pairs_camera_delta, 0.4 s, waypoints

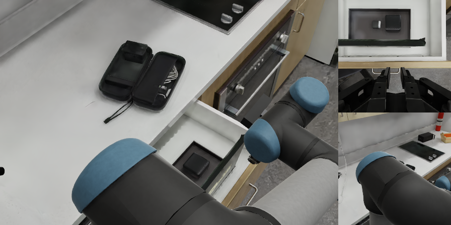R 222 108 1071, -20 50 84, 60 -62 51, 20. Camera 952, 0 -64 -77

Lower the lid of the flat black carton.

position x=-3 y=+24 z=+25 rotation rx=+0.2 ry=-0.2 rz=+0.2 grip=+1
